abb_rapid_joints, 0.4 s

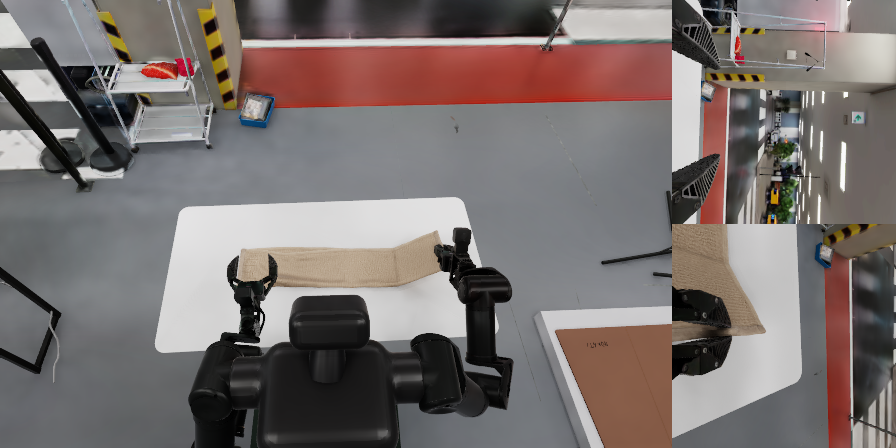R joints -1 -31 -20 -119 -44 71 -9, 514 -416 145, 76 -3 -65, -4 -100 -1, 9. L joints 27 9 -3 -125 6 -2 9, 465 229 227, 100 3 7, 3 -100 4, 95. Camera -180 4 1374, 54 -3 -84, -3 -100 2
T_ROB_R: MoveAbsJ [-1.5,-31.1,-19.9,-119.2,-44.4,71.2,-8.7], vmax, fine, tool0;
T_ROB_R: g_MoveTo 9.4;
T_ROB_L: MoveAbsJ [27.1,8.6,-3.4,-125.0,6.0,-2.4,9.0], vmax, fine, tool0;
T_ROB_L: g_MoveTo 95.0;

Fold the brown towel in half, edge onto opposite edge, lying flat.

T_ROB_R: MoveAbsJ [-16.4,-39.2,-30.1,-118.4,-64.8,89.5,-18.5], vmax, fine, tool0;
T_ROB_R: g_MoveTo 0.0;
